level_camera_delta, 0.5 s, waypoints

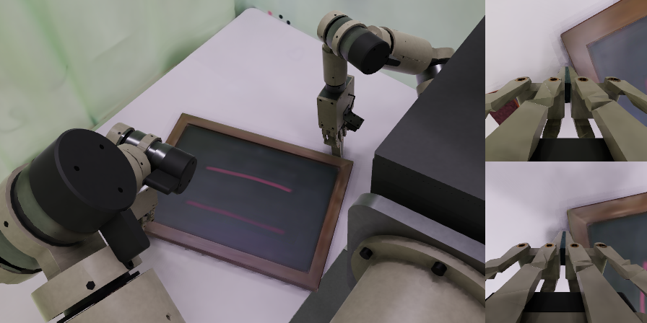R 206 839 607, 17 98 -11, -52 0 -85, 0. L -202 839 407, -10 99 4, 71 4 70, 0. Camera 861, 0 82 57, 100 0 0

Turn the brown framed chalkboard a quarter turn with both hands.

R508499471495494498500 L489500529507497502500
